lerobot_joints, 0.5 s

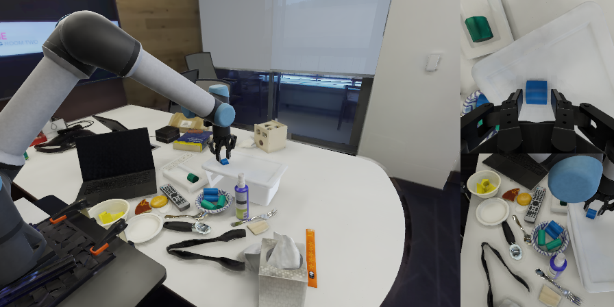R joints -199 -42 80 -128 -91 -82, 725 -118 154, -1 -2 -100, 89 -46 0, 38. Camera -47 -660 653, 74 49 -46, 53 -85 -4
{"j1.pos": -199.4, "j2.pos": -42.4, "j3.pos": 80.1, "j4.pos": -127.5, "j5.pos": -90.9, "j6.pos": -81.9, "grip.pos": 45}

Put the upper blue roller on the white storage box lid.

{"j1.pos": -199.4, "j2.pos": -45.2, "j3.pos": 79.4, "j4.pos": -124.0, "j5.pos": -90.9, "j6.pos": -81.8, "grip.pos": 45}
